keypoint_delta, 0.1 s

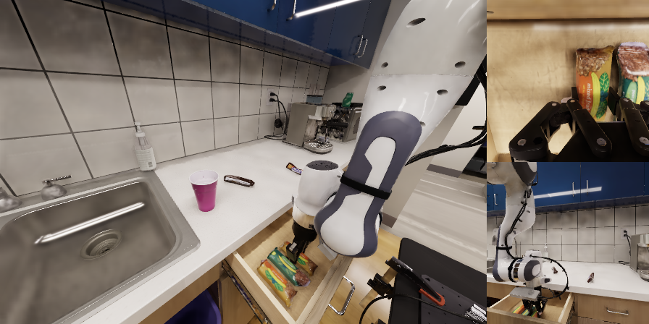R 198 500 338, 1 100 0, -76 1 -65, 42. Camera 553, 1 42 91, 100 -3 0

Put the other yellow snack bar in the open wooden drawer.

R502498500508500506488499490
